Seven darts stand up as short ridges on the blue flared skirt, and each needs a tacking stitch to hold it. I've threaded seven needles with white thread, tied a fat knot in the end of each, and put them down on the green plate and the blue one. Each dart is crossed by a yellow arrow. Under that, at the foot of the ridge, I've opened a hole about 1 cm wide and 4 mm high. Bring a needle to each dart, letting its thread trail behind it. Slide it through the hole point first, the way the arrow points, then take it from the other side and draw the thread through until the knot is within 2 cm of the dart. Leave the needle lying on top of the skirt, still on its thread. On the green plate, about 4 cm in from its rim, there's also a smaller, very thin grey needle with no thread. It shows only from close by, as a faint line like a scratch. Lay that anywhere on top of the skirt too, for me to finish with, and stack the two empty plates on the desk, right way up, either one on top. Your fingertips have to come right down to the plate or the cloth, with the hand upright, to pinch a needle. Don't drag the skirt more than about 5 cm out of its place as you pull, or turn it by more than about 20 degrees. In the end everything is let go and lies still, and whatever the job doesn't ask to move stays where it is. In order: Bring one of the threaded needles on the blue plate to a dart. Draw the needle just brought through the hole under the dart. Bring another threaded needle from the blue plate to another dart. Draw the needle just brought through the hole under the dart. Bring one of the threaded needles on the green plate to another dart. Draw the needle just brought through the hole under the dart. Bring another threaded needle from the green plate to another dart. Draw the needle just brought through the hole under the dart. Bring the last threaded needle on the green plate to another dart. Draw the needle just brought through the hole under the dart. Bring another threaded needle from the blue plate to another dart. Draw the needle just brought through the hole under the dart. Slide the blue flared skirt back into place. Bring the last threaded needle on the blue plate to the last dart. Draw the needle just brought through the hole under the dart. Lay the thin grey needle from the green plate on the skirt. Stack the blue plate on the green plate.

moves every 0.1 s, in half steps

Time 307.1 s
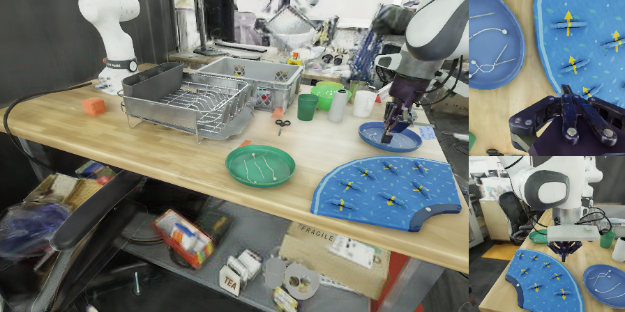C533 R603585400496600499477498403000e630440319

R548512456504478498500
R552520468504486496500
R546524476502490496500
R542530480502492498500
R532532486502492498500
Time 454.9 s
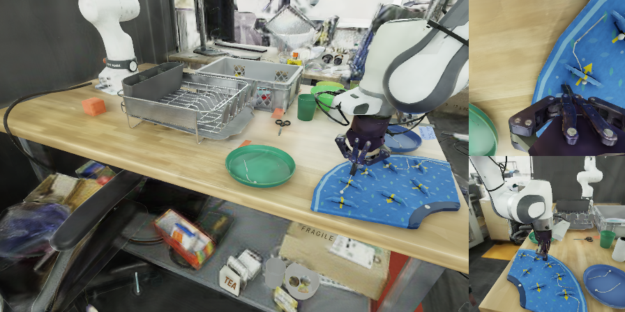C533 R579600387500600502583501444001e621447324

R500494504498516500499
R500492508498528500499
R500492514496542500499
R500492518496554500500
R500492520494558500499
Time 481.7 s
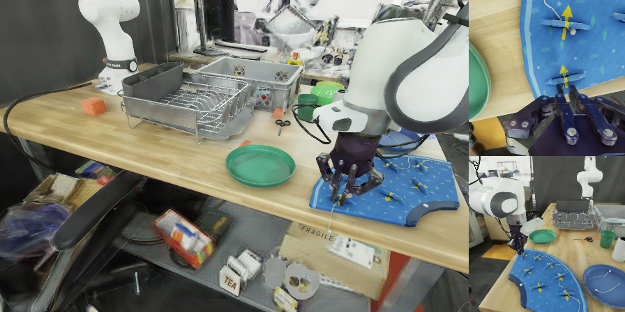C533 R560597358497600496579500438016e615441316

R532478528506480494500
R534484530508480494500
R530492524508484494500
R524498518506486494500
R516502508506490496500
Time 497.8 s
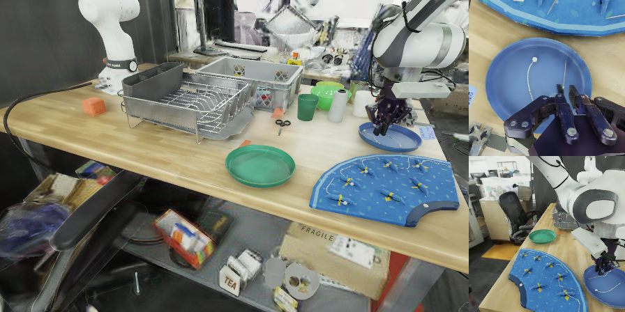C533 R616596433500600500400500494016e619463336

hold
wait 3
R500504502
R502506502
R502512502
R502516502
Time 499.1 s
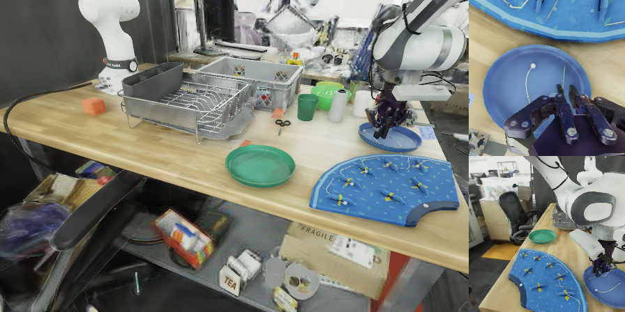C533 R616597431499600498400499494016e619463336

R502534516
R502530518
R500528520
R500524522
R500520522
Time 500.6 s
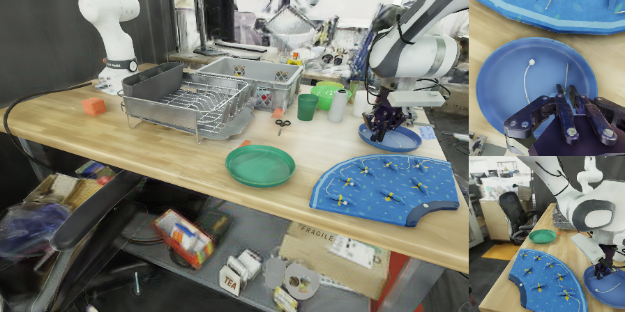C533 R616602434500600500400500495016e619467337

R502502494
R502502494
R502502494
R502502494
R502502494500500500484
R502504494500500500484
R502504494500500500487
R496504494
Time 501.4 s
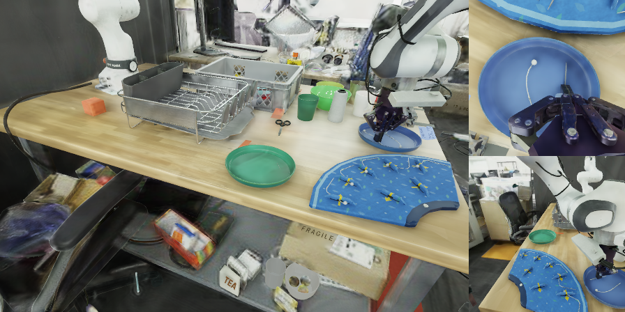C533 R617602434500600500400500495001e619467337

R496504494
R496504494
R496494494
R496486494
R496462494
R496440494
R496412494
R498386492
R496374478498492500499
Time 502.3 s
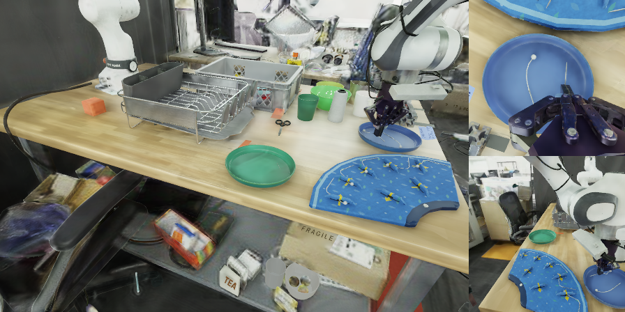C533 R616595435500600501400500495001e619463336

R494374464498484500499
R484394436498464498499
R477414410498448498499
R463438378498426498499
R453454358500412500499
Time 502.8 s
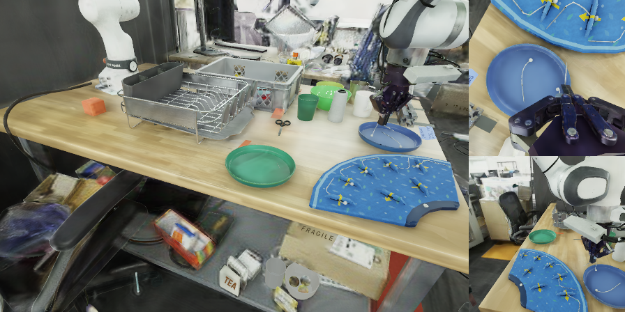C533 R611584425500600499405499469001e620451327

R445460340502398500499
R443462328504388500499
R443460322506382502499
R445458322506380502499
R451458330506384502499
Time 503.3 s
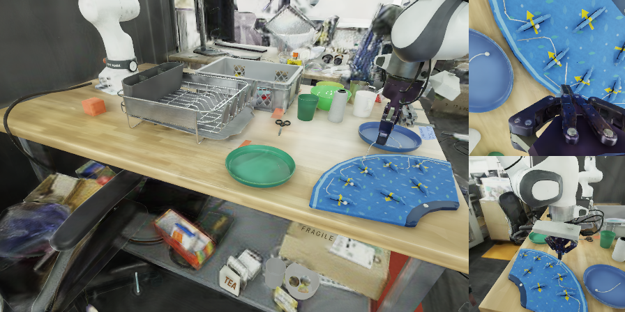C533 R597584396499600498447498415001e621439315

R457458342506390502499
R473464368506404502499
R485470390506416502499
R507482424506436502499
R524494450508452502499
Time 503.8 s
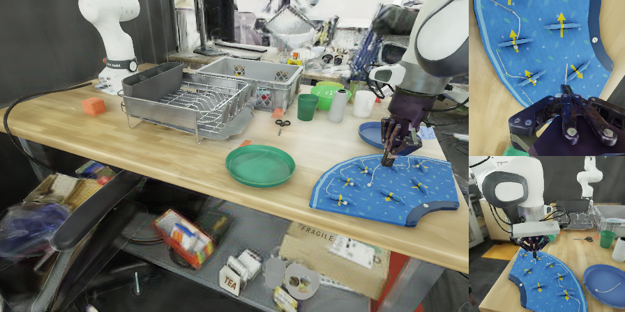C533 R590585373498600497498497400001e623432306

R538506478508470502499
R546516496506484500499
R544522506506490500499
R540530514506494500499
R532534516506494500499
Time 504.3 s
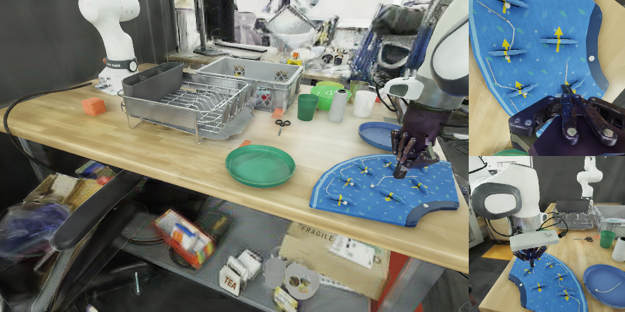C533 R597590370498600498506498400001e624433308

R526536516504494500499
R518530516504494500499
R512522516504494500499
R506508520504494500499
R502498522504494500499
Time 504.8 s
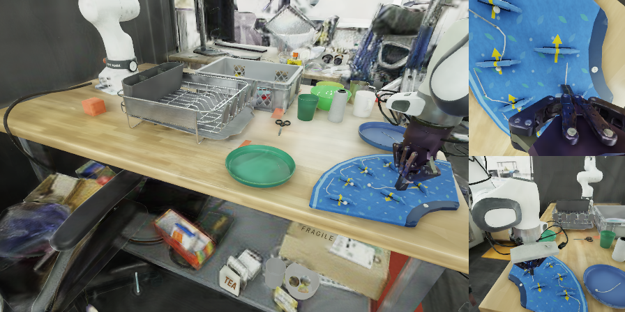C533 R600597368498600497506497400001e624437313

R502492524506496500499
R502488526506496500499
R502488524506496500499
R502488524504496500499
R502488520
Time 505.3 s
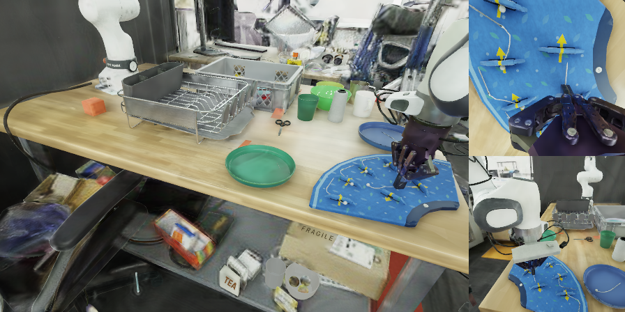C533 R599597370498600499507499400001e624437314

R504490514
R504494504
R502496498
R500496496
R500496496
R500496496
R500496496
R500496496
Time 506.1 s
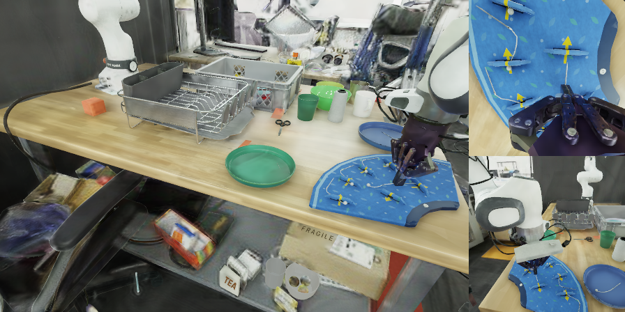C533 R600597372498600500508500400001e624437314

R500496496
R500496498
R500496498
hold
hold
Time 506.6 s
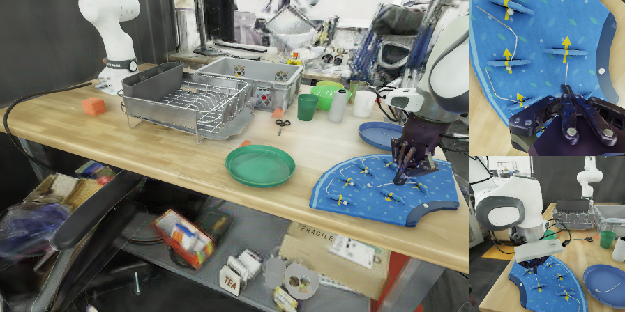C533 R600596372498600499508499400001e624437313

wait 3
R500502498
hold
R502506500
R502508500
R504510502502502500499
R504514504
R504516506502504500499
R504518508
R504520510
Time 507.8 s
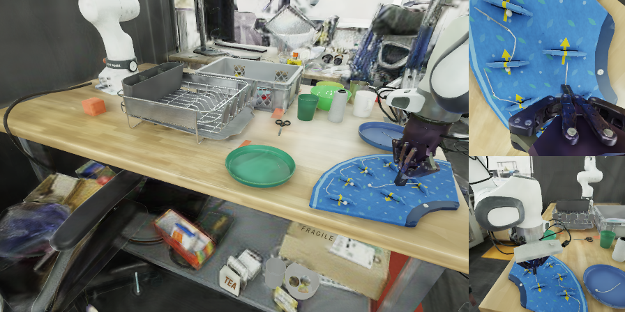C533 R600596371498600499508499400001e624437313

R502522510
R502522510
R500522510
R500520512
R498520512
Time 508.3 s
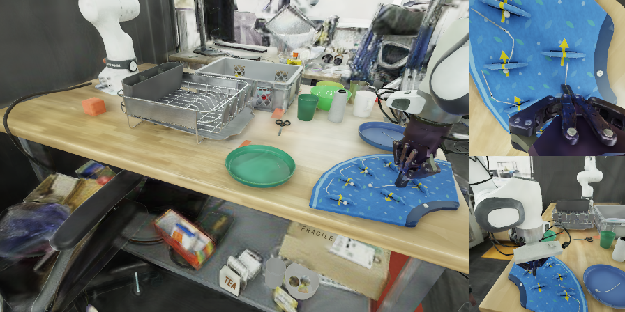C533 R601597371498600498508498400001e624437314

R498518512
R498518514
R498516512
R498512510
R496506508
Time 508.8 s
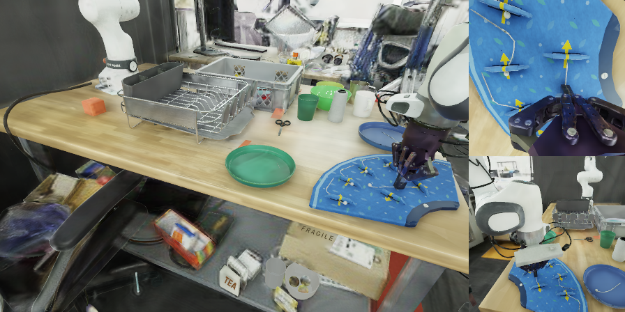C533 R601599372498600500507500400001e624438316

R496502506
R498498504
hold
hold
R500498496
R500498496
R500498496
R500498496
R502498496
R502498496
R502498496
R502498496
R502498496
R502498496
R502498496
R502498498
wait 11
R502498498
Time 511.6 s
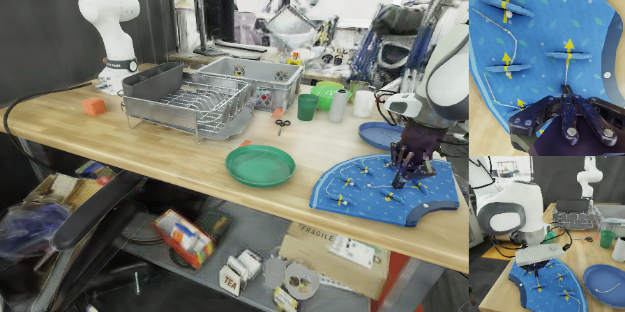C533 R601599372498600500506500400001e624439316

R504498498
R510498498
R514500500
R520500502
R524500502
R528500504
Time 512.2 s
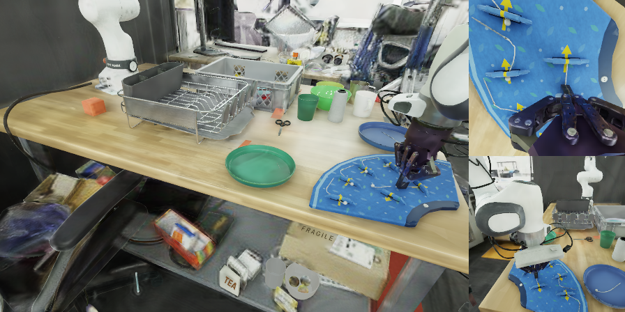C533 R603599372498600500505500400001e624438316

R528498504
R528498504
R528496506
R524496506
R522496506
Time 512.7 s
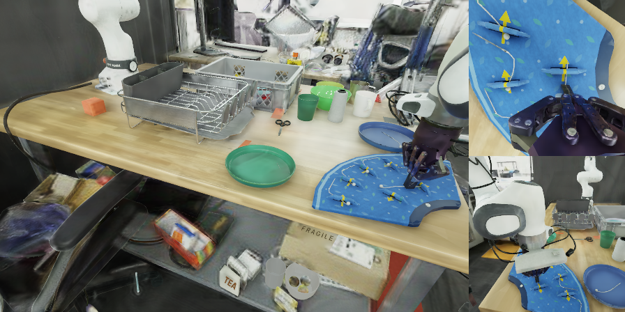C533 R608599372498600499505500400001e627438316

R518498504
R514498504
R510498502
R508498504
R504498504
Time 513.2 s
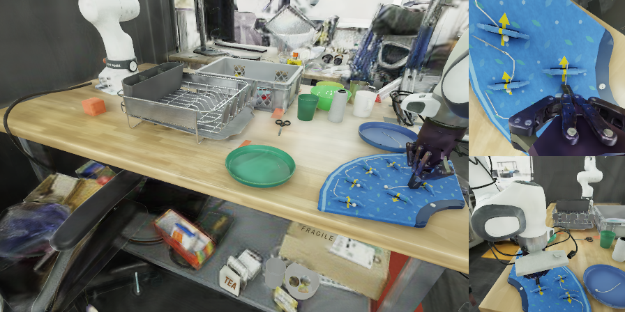C533 R610599373498600499505499400001e628438316

R502498504
R502498504
R502498504
R500498504
hold
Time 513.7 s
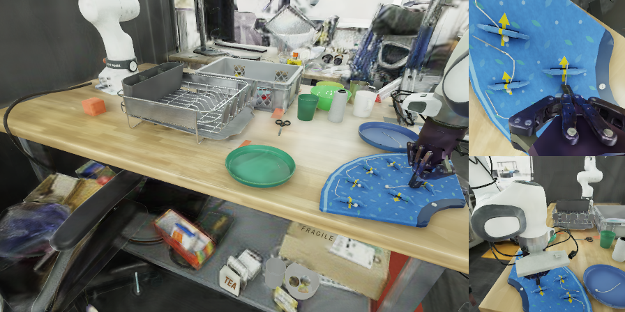C533 R611599373498600499506500400001e628438316

hold
hold
hold
hold
hold
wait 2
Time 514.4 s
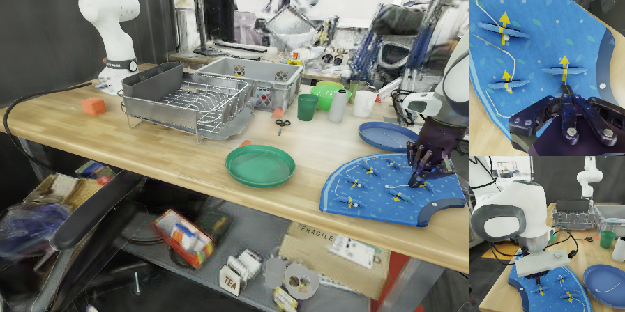C533 R611599373498600500507500400001e629438316

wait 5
R500504502
R500504504
R500506506
R502506504
R506506504500498500499
R510506504500496500499
R516506504498494500499
R520506502498492500499
R522506502498492500499
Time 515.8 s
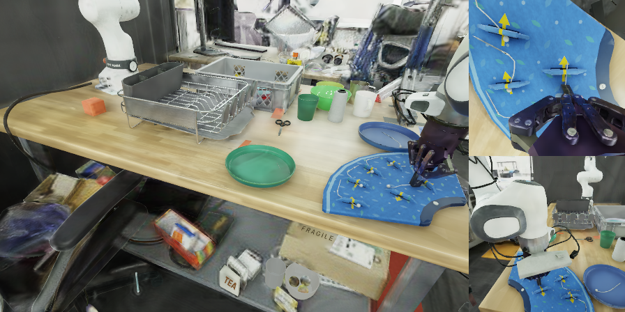C533 R612599374498600500509501400001e629438316

R520506500498492500499
R516506498498492500499
R510506498498494500499
R506506498
R504504498
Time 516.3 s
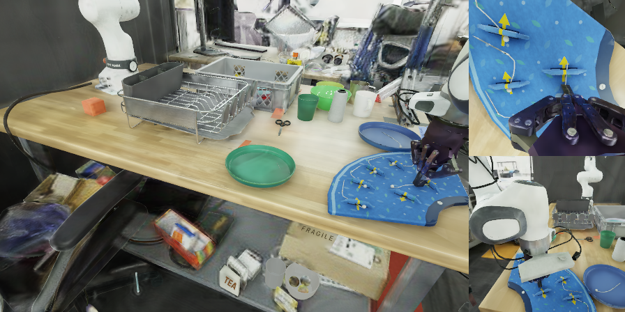C533 R614599374497600500511501401001e631438316

R504504498
R504504498
R504504498
R504504498
R502504498
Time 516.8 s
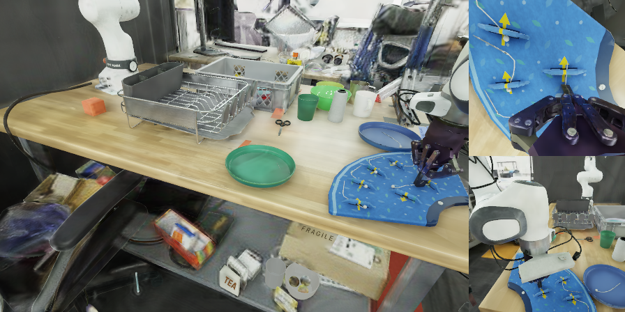C533 R614599374497600500513501401001e631438316

R500504498
R500504498
R500504500
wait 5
R498500502
R498498502
R494498500
R488498498
R482498496
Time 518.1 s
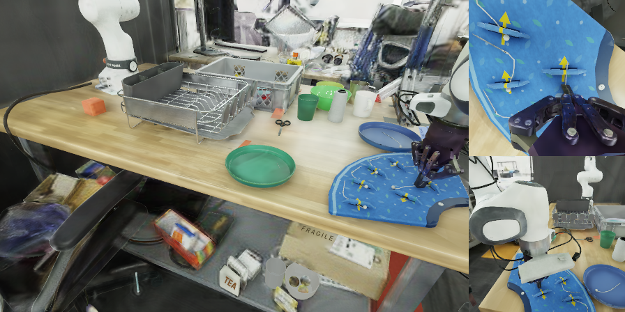C533 R614599373497600499513500401001e631438317

R476498494
R478498494
R476498492
R474498490
R476498490
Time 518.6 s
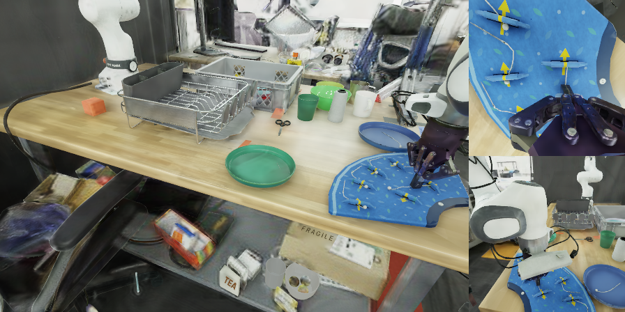C533 R612599373497600499514500401001e630438316

R472498488
R472498488
R478498490
R480498490
R482498490
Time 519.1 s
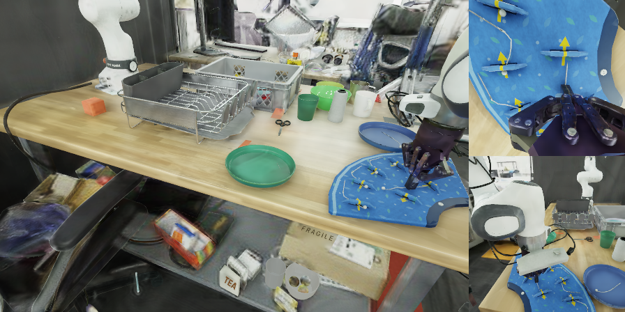C533 R608599372497600499515499401001e629438316

R486498490
R488500492
R492502492
R494504494
R494506494
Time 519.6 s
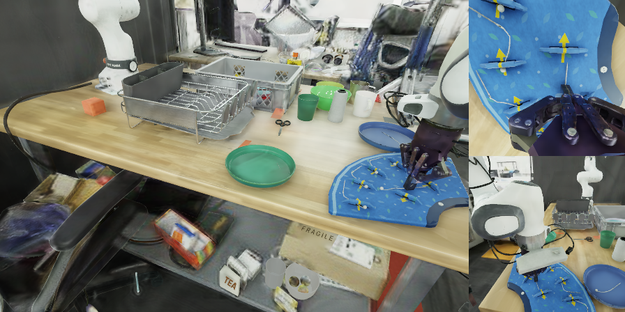C533 R607599371497600499515499401001e628438316

R494506494
R494504496
R494504496
R494504496
R494504496
R494504498
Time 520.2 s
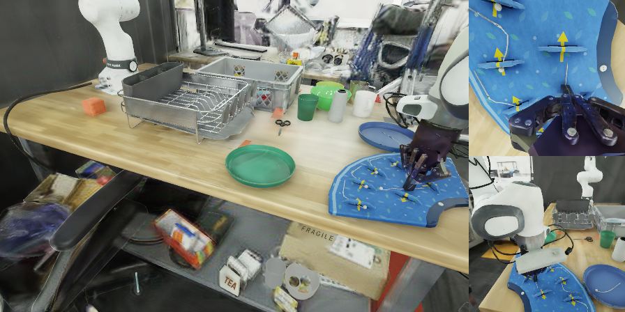C533 R606600371497600499513499401001e628438316

R498504498
R500504498
R502504498
R502504498
R502504498
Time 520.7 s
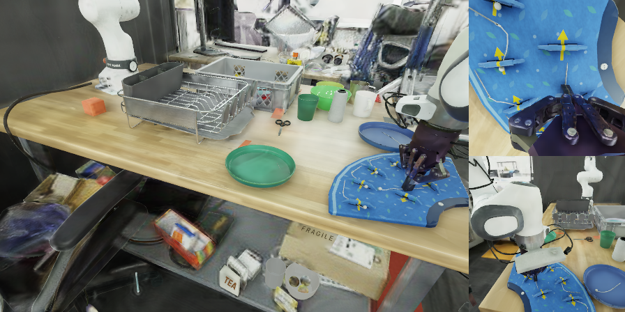C533 R606600371497600500512500401001e627438316

R502504498
R502504498
R502504498
R502500498
R502498498
R504492498
R504488500
R508486504500496498499
R512486506
R514486510500494498499
R516486514500494498499
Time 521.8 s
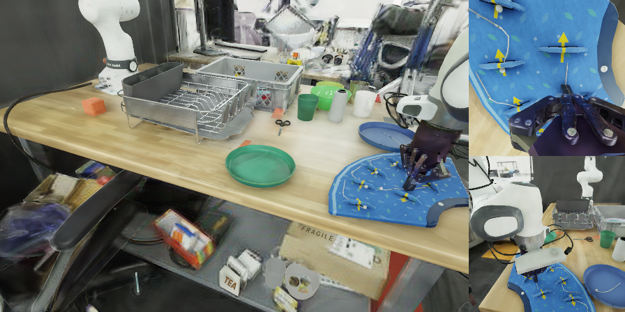C533 R607600371498600500513500401001e627438316

R514488514500494498499
R512490514500494498499
R508492512500494500499
R504492512
R502494512
R502496512
R502496512
R502496512
R502496512
